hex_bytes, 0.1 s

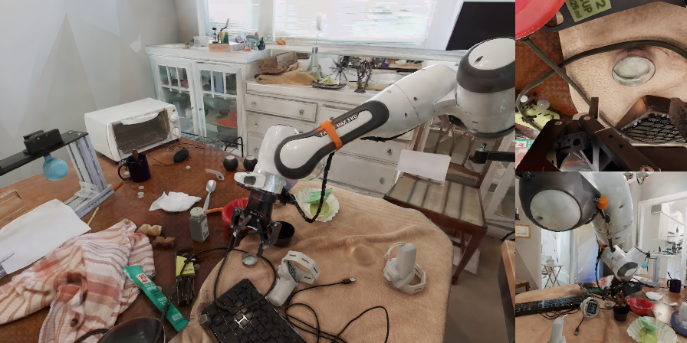R -31 565 533, -28 83 -47, 85 -1 -53, 71. Camera 625, 0 51 86, 100 1 0

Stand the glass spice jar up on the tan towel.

82480B837800800800349
